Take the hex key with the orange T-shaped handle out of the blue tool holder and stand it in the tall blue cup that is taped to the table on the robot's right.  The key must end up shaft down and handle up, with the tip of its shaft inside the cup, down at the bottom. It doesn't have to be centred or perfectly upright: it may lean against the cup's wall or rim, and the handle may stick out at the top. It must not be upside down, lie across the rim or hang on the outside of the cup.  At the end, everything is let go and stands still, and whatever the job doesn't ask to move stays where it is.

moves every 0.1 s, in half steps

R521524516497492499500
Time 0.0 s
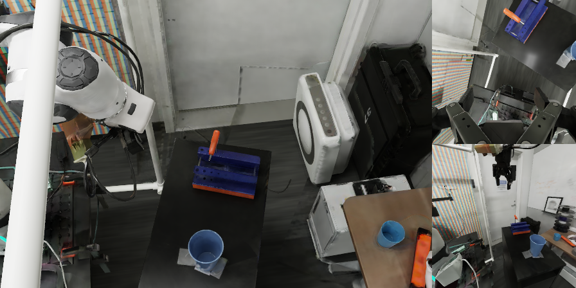C558 R457713395507594533538528412088e332646362

R542546531493484498500
R570578553488468496500
R590602568483454496500
R603616574477442496500
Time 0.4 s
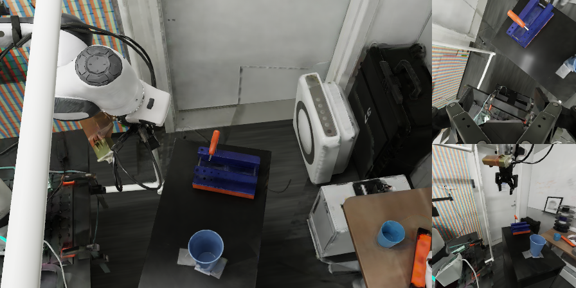C558 R462721400506595530548524415088e340644363

R612620573474434495500
R617618571472428494500
R620616567469426493500
R620614567469426493500
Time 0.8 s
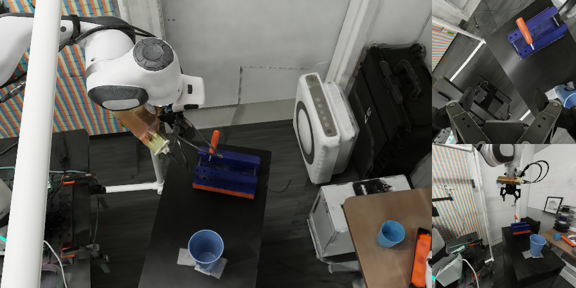C558 R477741412499598518576512436088e365642372

R618614566471426492500
R616618567474432493500
R612622564476436494500
R604618559481450495500
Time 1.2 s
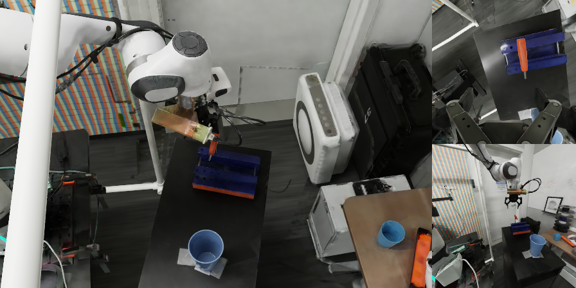C558 R488757421498600506592504460088e384645382

R597612553485462495500
R580592540492476495500
R567572530496486495500
R548540518497490497500
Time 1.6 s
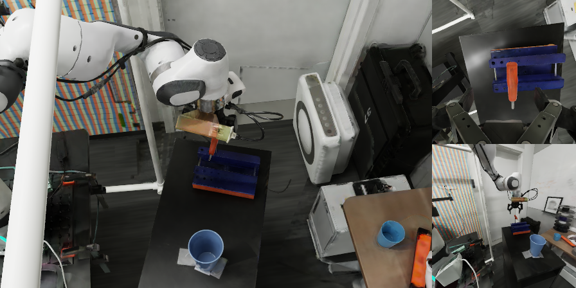C558 R499775428498600500596502473088e399653391

R534514510499494496500
R524496508499494496500
R519490505500496496500
R514490503499496496500
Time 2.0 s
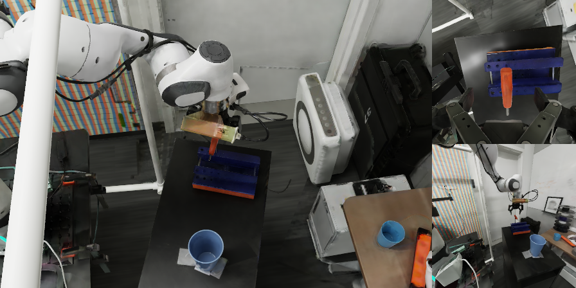C558 R501776428499600500596501474088e402655392

R511492502
R509494501
R507498502
R503500501
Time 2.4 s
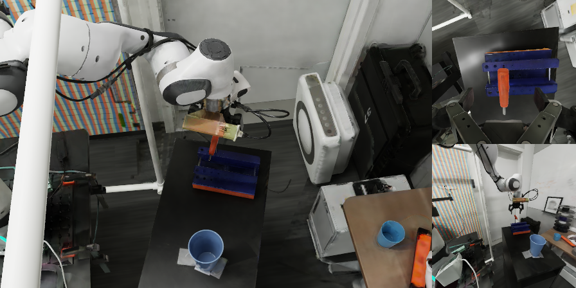C558 R502775429500600500597500475088e402655392

hold
hold
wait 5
R499518498
R497536499
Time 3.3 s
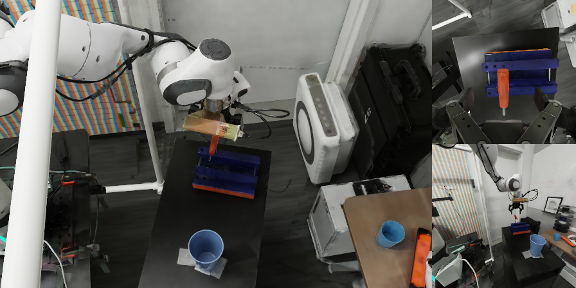C558 R502776429500600499597500475088e402656392

R497548499500498500460
R497552499502498499460
R497538499502500499460
R495520498502500499460
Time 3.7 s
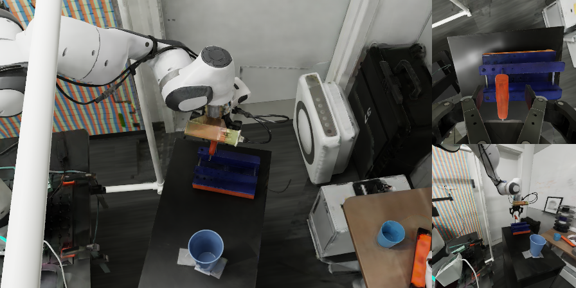C558 R503783429499600499597500476060e405658394

R495506498502500499460
R496498500502500499460
R496496500504500499460
R496496500504500499466
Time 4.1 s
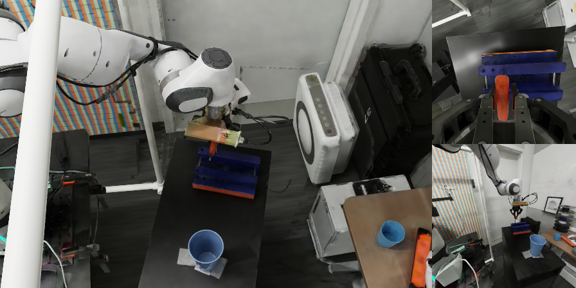C558 R503783429500600499597500476022e405658394

R493496498502500499476
R493498498502502499481
R490484495502502499481
R489472494503502501481
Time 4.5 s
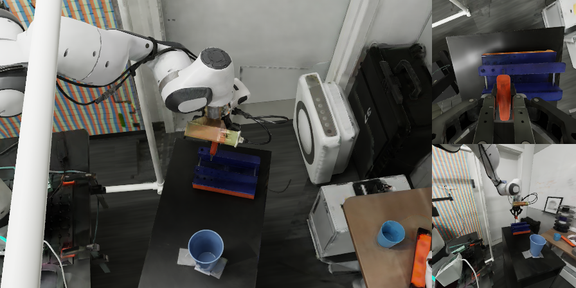C558 R503783429500600499597500476019e405658394

R488452492
R488436492
R486424492
R484416491
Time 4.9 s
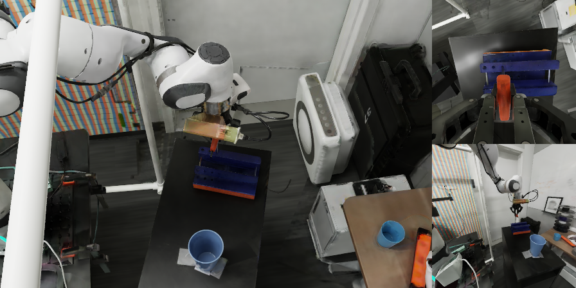C558 R503776428502600500597498476019e402655392

R482412492
R482412492498500507490
R484412491498500505490
R486412492496500506490
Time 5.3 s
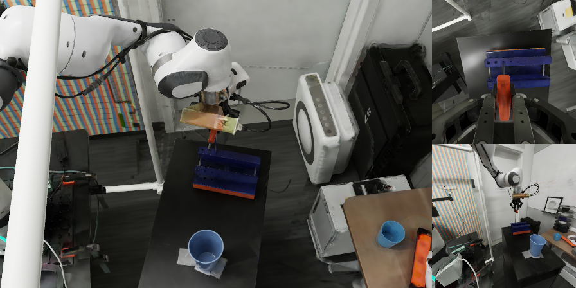C558 R502765428502600501597499476019e397652389

R491398493498500505490
R495384493
R497410493
R497440493
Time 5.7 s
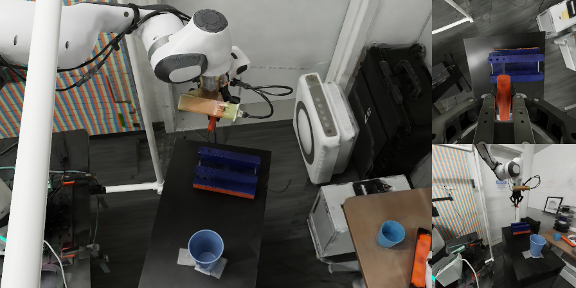C558 R502751428502600502597499476019e393649387

R496472491495500504490
R496492491494500507490
R496498491494500507490
R496498491493500505490
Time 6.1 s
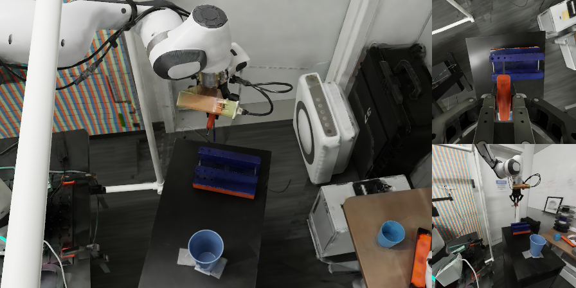C558 R501749428501600502597499476019e392649387

R502496493
R505496496
R506498500
R504502500
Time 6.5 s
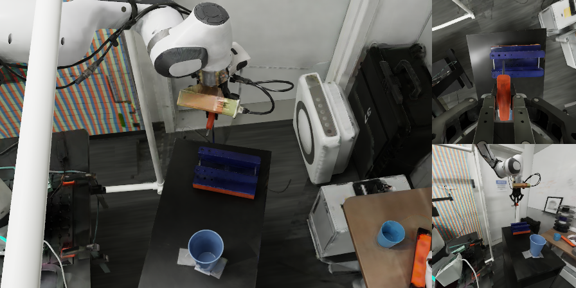C558 R501748427500600500597500477019e392649387

R504504500
R503504501
hold
hold
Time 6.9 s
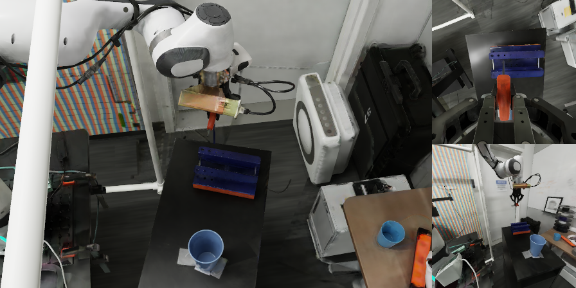C558 R501749427500600499597500476019e393649387

hold
hold
R495478464504500499490
R494456427
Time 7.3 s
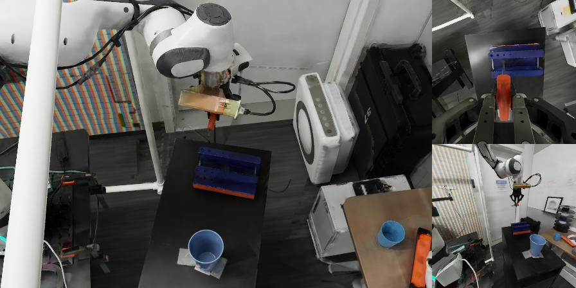C558 R502749427500600499597500476019e393649387

R487434372510500498490
R478416331514496497490
R466418305519496495490
R455428299524494495490
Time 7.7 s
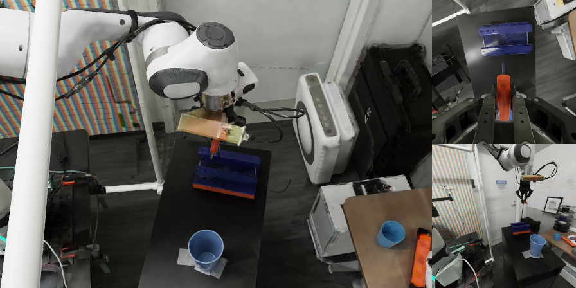C558 R504739405502600501596499473019e388646381

R448450304526494494490
R448468308528494494490
R452498315528494494490
R457522317528492494490
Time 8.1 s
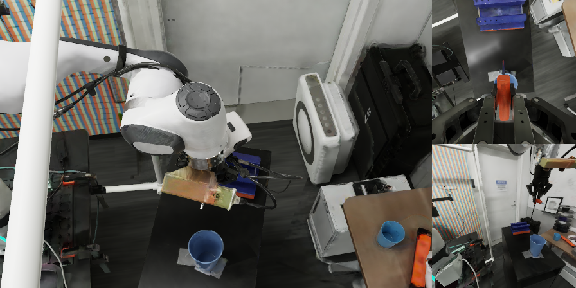C558 R500732371504599510596499472019e379643372

R465558342525492493490
R472586365523492493490
R486616413519494493490
R500638449516494492490
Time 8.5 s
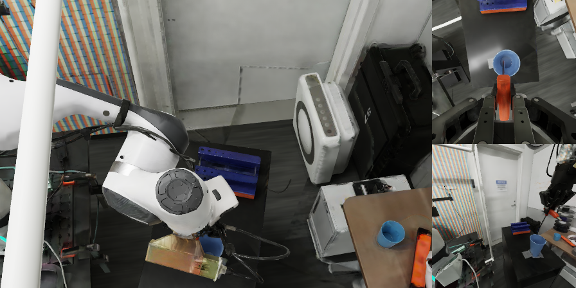C558 R493743344504598521596502473019e381644367

R509648486510494492490
R513648506505494492490
R514636514503496492490
R512624515503498490490
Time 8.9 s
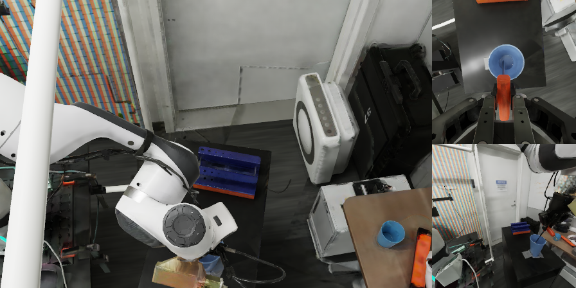C558 R494762343503597523597503475019e390647368

R511606513503498490490
R509592512503498490490
R507574508503498490490
R507562506503498490490
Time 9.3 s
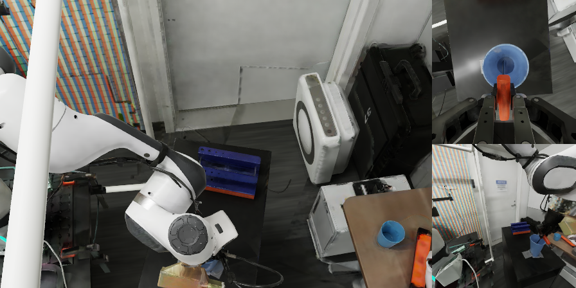C558 R495778345503597523597503475019e398651369

R505546502501498491490
R504536500501498491490
R504524499503500490533
R504516499503500490533
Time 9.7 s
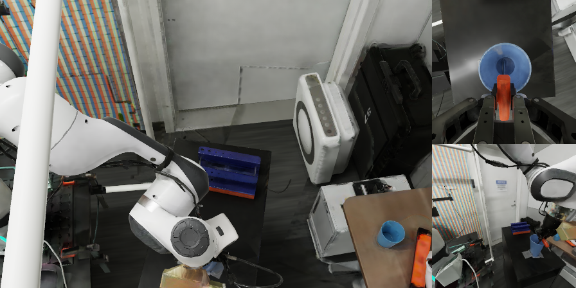C558 R495782346503597523597503475019e401652369

R501510497503500490533
R501508497501500491523
R501484497501500491513
R500462496501500491500
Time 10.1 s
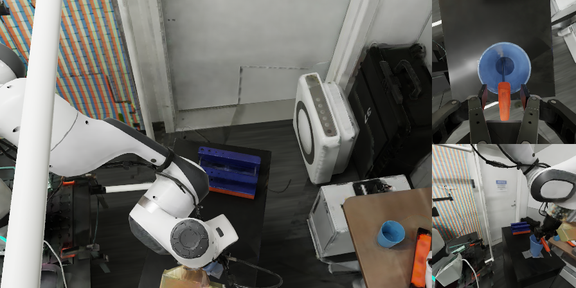C558 R495782345504597523597502475052e400652369

R498422490501500491500
R494386485502500493500
R486372486
R482374488
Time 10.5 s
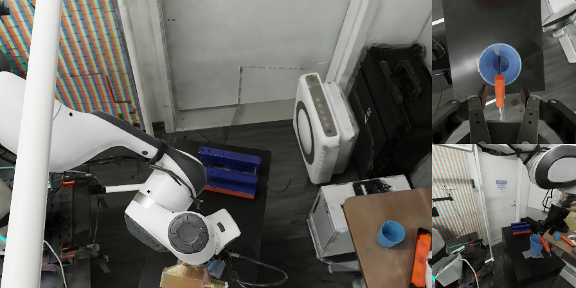C558 R497770343506597523597500476052e395649368

R481412495
R480452499
R482484503
R484500502
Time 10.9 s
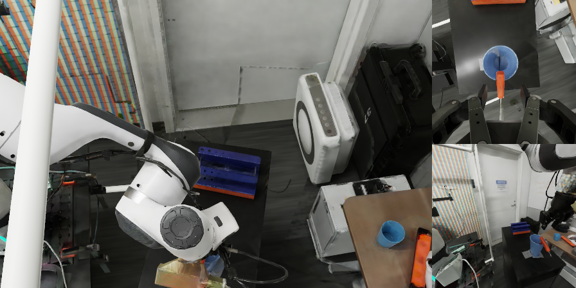C558 R496761343507597523597499476052e390647367

R484504502
R485502501
R487502501
R490498502
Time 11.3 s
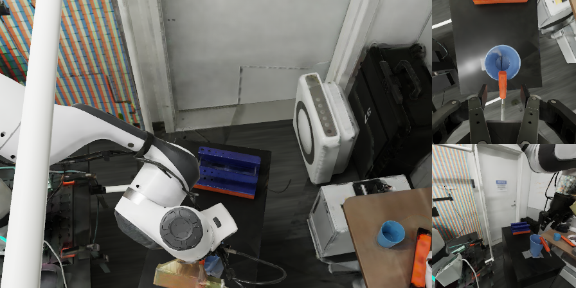C558 R495762343506597524597500475052e390647367

R494496500
R496494501
R498494501
R501496502
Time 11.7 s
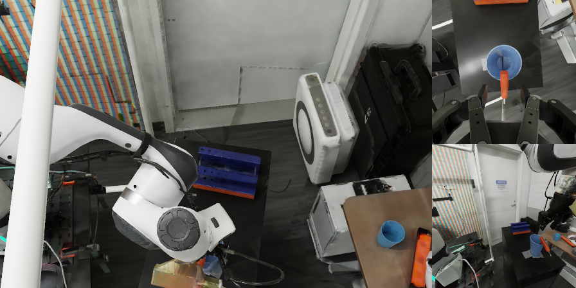C558 R494761343506597524597500475052e389647367

hold
hold
hold
hold
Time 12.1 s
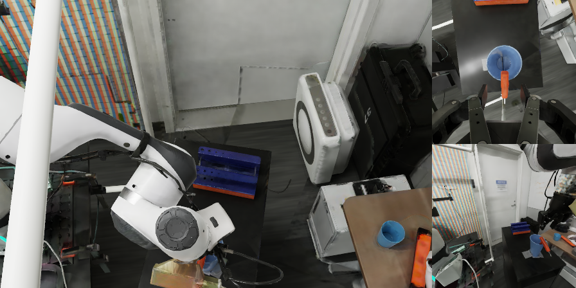C558 R494761343507597524597500475052e388646367

hold
R504502499
R504502499
R504502499
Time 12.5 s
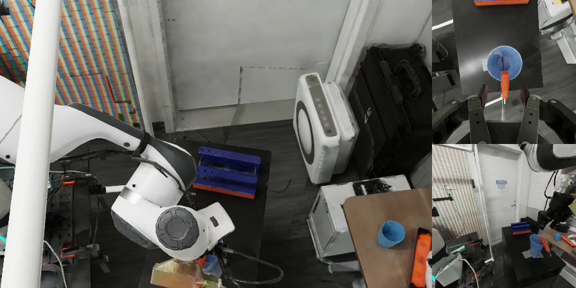C558 R494761343507597524597500475052e388646367

R503502497
R503502497
R503502497
hold
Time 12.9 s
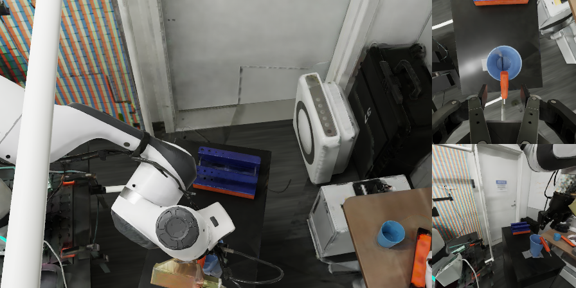C558 R494761343507597524597499475052e388646367

hold
hold
hold
hold
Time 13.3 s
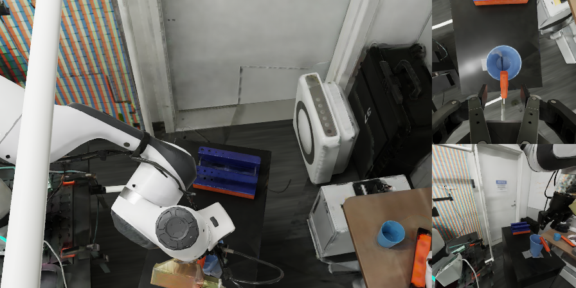C558 R494761343507597524597499475052e388646367

done
